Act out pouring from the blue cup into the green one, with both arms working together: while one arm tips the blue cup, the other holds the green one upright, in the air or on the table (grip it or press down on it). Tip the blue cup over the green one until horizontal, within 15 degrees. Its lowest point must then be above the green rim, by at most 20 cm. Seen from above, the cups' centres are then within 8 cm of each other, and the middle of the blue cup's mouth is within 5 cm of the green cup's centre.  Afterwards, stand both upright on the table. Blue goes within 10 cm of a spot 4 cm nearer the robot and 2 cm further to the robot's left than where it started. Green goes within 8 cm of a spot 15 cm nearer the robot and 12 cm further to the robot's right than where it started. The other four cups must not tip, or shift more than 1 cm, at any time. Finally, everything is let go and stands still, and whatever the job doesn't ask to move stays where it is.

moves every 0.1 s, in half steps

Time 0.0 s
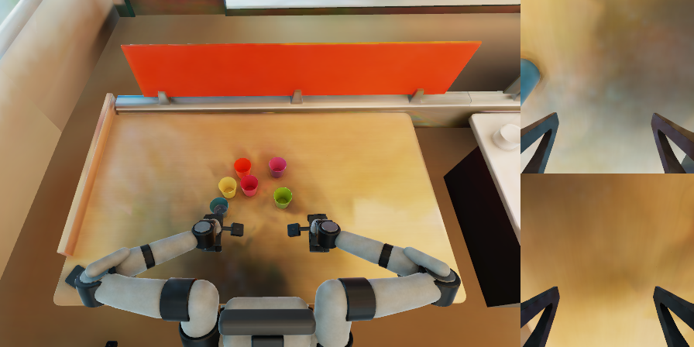C561 R553770331502600500501500600089e607683278 L460769333499600501501501400089e406683278

R495502509501504511500 L495502503499496489500
R494504520501506520500 L490502507499492480500
R496508533502510532500 L477506511502486468500
R499516536501516539500 L475510512501484460500
R498518538503518543500e506494484 L460516514503478459500e495466456
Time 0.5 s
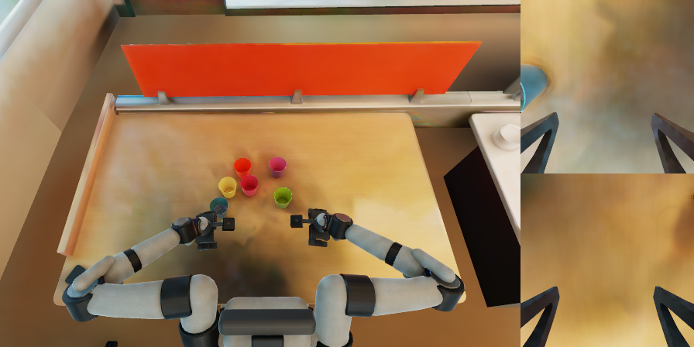C561 R550772337476597502509501600089e609685276 L458770336525597503510501400089e403680271

R496520537504518545500e504498489 L464516517504476456500e500474467
R495514545508520545500 L469512524507476455500
R494510552511520546500 L473510531512476456500
R496520542509522547500 L473518522511474457500
R495522540511522546500 L476522520510474455500
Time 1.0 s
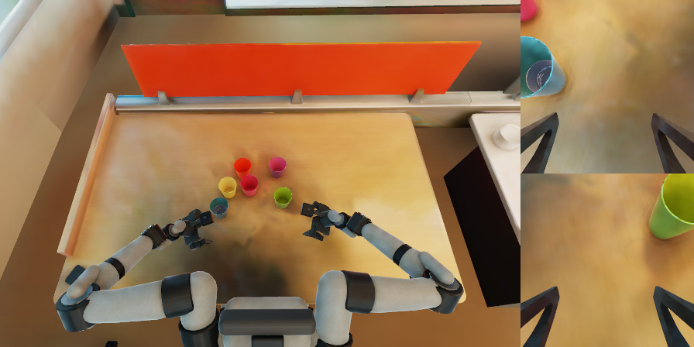C561 R546776348440578515525501597089e610690275 L452774341560578519530500405089e402679266

R493520541512522543500 L477522526515474457500
R492520544514522542500 L480524527516474459500
R483518544516520543500 L486526527518474458500
R485520543519522544500 L492526530520474457500
R485522543520522542500 L494530529520474459500
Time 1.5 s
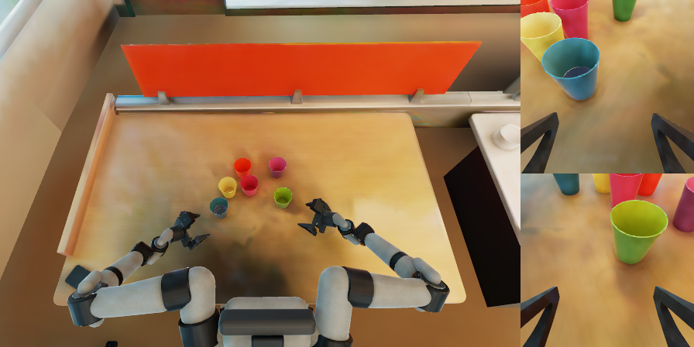C561 R544781359421548538543500590089e609704276 L446779349575547546552500415089e401691269

R486524540520522542500 L494530529521472461500
R484520536518520538500 L499528527522476467500
R488518530517520532500 L501528521519478471500
R491510522513514523500 L502518519515484480500
R493506517510510515500 L504514513509488487500
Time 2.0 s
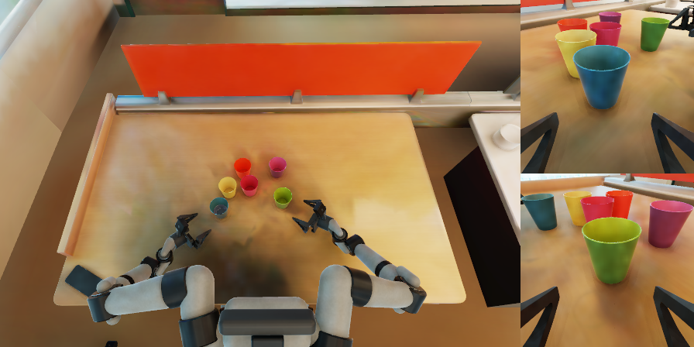C561 R541786366419520555556501583089e605722277 L444785354573521565567499426089e402709271

R499500512505504506500 L504504509505494493500
R502494508 L501498506
R504494505
R504494505 L500498504
R504496505
R504494505
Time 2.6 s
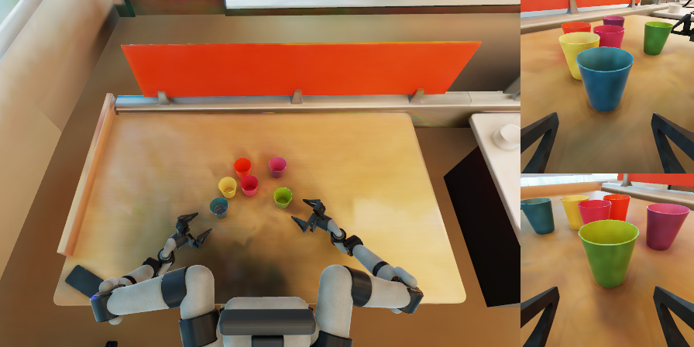C561 R541786367419518556557501582089e604725277 L445785354572518567568499427089e403711272

R504496503
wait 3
R486500513 L516500515
R470500525 L530502530
R444502540 L553504550
R428504550503500501500 L565508558501504502500
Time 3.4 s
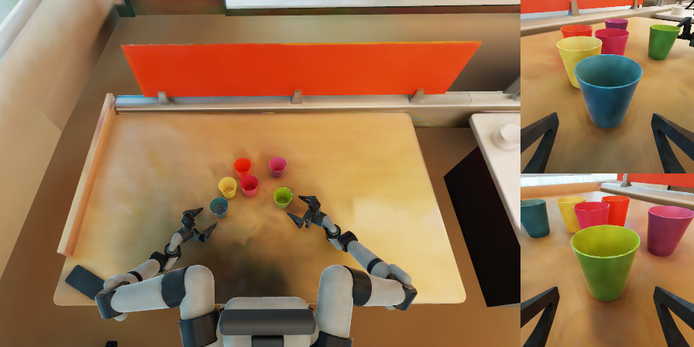C561 R535786373419518556557501582089e601728280 L451786362572517567569499427089e405715274

R433506545 L563508552
R440508537 L554508543
R460508528 L535510527
R473504522 L525508519
R485502514 L514508511
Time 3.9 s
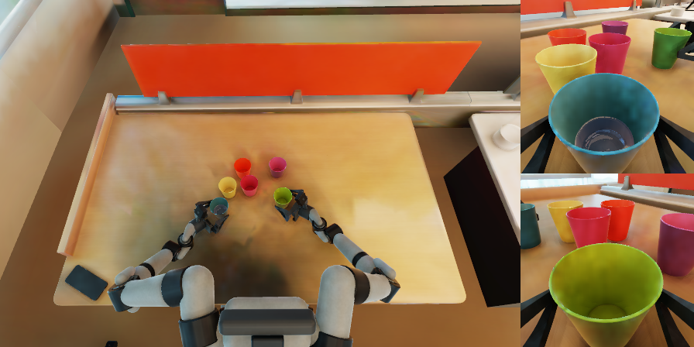C561 R524787380419516556557501582089e594734285 L461787370573516567568499427089e409721279

R491504509 L508506507
R495504504499500498470 L504504503501500502469
R496502502499500498470 L501504502499500503469
R498502501499500498483 L500504500498500501482
R498502501499500498491 L501504497498500501488
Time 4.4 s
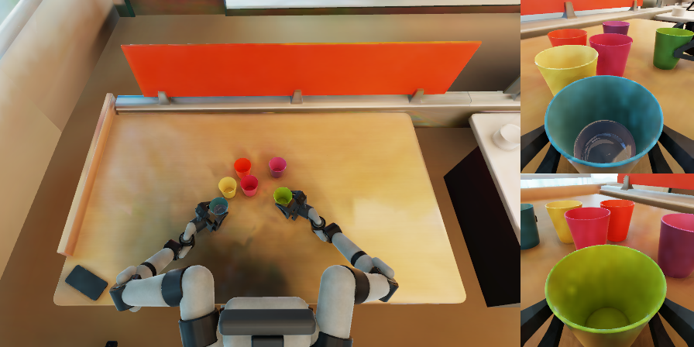C561 R523787381419516556557501582069e593735286 L462787371572516567568499427071e409721279

R498502501499500498491 L501504497498502501489
R498502501499500498491 L501504497499502503489
R496496495 L505486496
R491488491 L507468492
R485474483 L516438483
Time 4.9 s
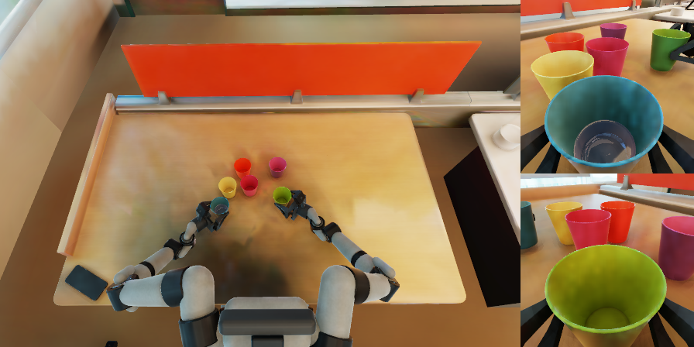C561 R522786380420517557558501582069e594734285 L463784370573517566568499426071e408718279

R483468475 L518422478
R483468473 L518426478
R486474476 L515438480
R494486487 L507466488
R500496496 L502486495
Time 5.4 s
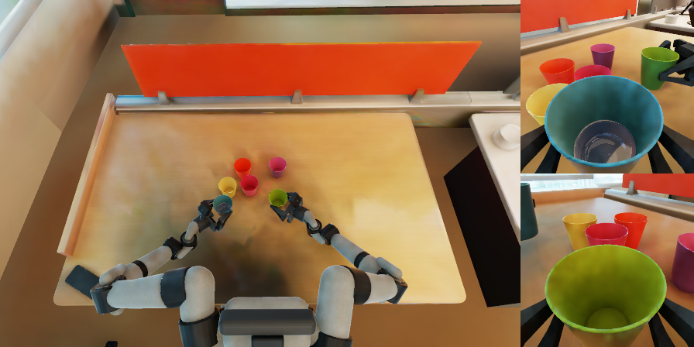C561 R518780375419517556557500582069e597730284 L468770365573517566567500426071e404707276

R504500500
R504500500
R504500500
hold
hold
hold
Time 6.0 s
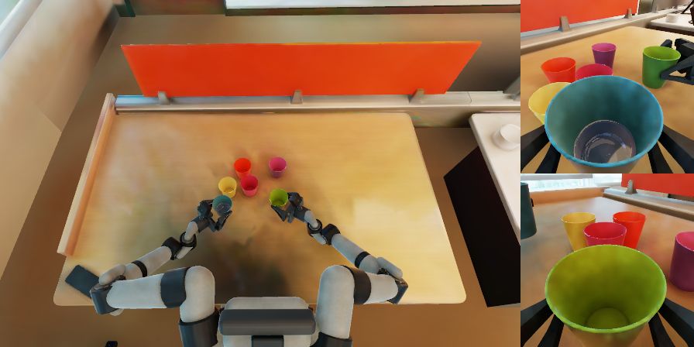C561 R518780375420517557558500582069e597730284 L467770365573517567568500426071e404706276

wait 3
R495500489501494502504 L511478504499506498504
R492500479501488502500 L521456508499512498500
R482502462500478500500 L552432515503522501500
R476502454500472500500 L573424523506526504500
R468498456500470500500 L592430525518528514500
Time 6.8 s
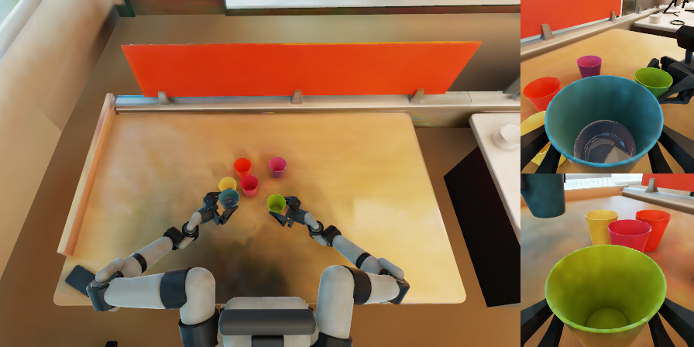C561 R515781368412518544545502589069e598729283 L477759368580519556557502418071e404702278

R467496463503472501500 L607442524527530525500
R471498472503476501500 L598464515535526532500
R474498479503482501500 L583470516541520531500
R478498486502486499500 L564482514544514532500
R481498489502486499500 L560488509542514533500
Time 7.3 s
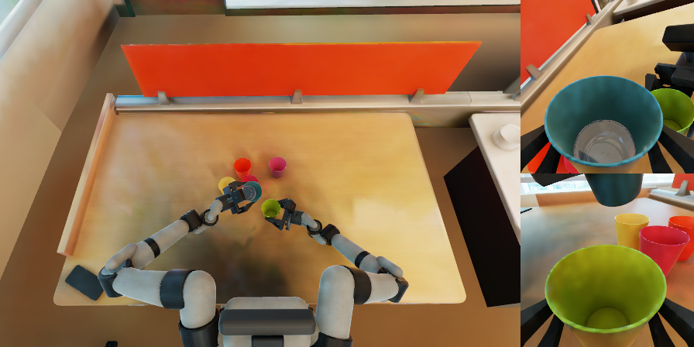C561 R509780363406517530531502595069e597729284 L496752373583527549535542417071e409703287

R486500493502490499500 L553492504544512532500
R489502496502492499500 L548492504544510532500
R492502497 L537496502543508530500
R495502498 L528492502545508529500
R497502499 L516494501546504531500
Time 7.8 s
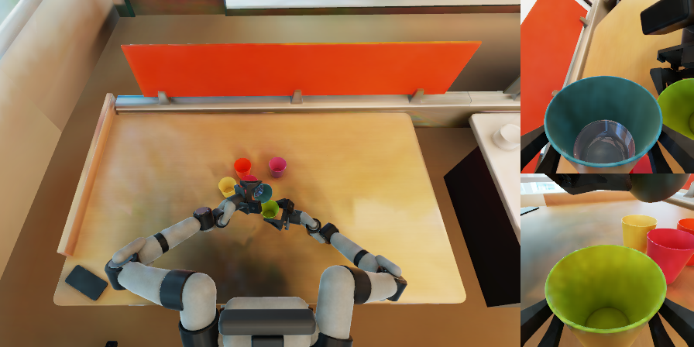C561 R508780362405517527527501596069e597729285 L504751373578531555512578439071e412703291

L510496502546502531500
L508494503548502530500
L505494502548502530500
L509492500542502527500e501516497
L509492500536502525500e500522496
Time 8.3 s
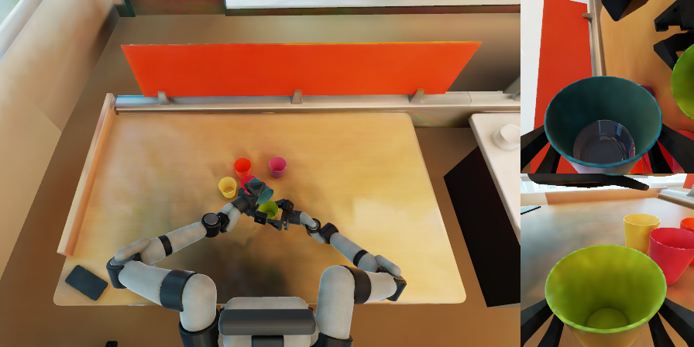C561 R508780362405517526526501596069e596729285 L505750373570527566488596473071e412703291

L504500500526500518500
L498506501518500514500
L502506499508500507500
hold
L505500502
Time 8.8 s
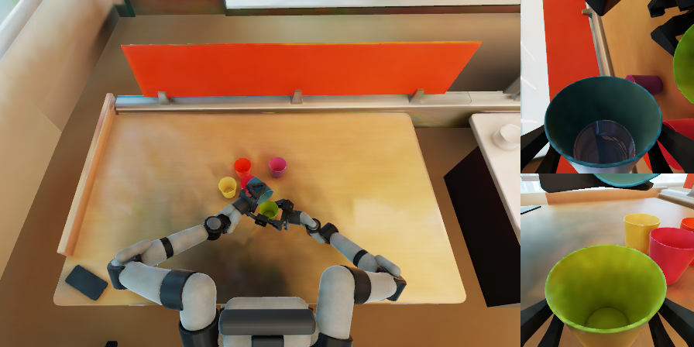C561 R508780362405517526526501596069e596729285 L505750373568526569480597483071e412705291

L504500500
L504500500
hold
hold
hold
